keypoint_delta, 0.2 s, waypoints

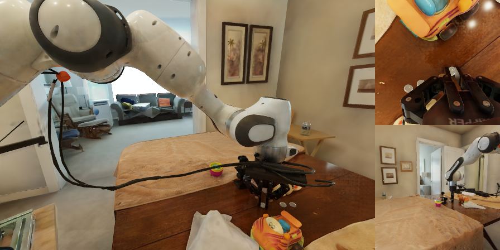R 243 388 426, 1 100 0, -92 1 39, 18. Camera 405, -1 26 97, 100 2 0

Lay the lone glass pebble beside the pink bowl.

R494434503482501508514500494
